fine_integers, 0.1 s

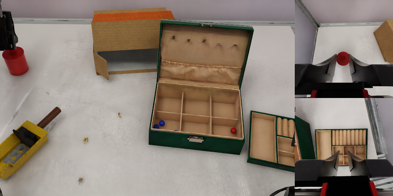R 213 -378 60, 73 -17 -67, -22 -98 1, 28. L 510 396 121, 92 -2 -40, -3 -100 0, 39. Camera -246 -5 699, 67 0 -74, 1 -100 1
21341,-37757,6023,27658,-3007,12348,2814,50980,39578,12073,26144,-376,17183,3930

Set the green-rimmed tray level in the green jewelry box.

21202,-37887,5907,27573,-3269,12398,2778,50988,39572,12099,26136,-383,17189,4034
